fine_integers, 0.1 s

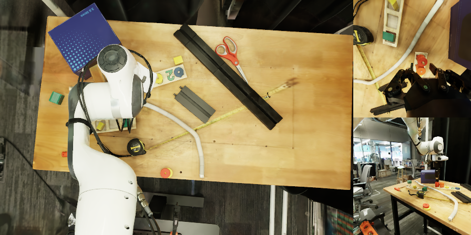R 710 112 78, 2 0 -100, 88 47 1, 54. Camera 547 -51 1023, 6 1 -100, 12 -99 0
71031,11163,7788,16126,26791,100,5357

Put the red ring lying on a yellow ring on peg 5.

65976,9186,9884,14593,27833,-44,5363
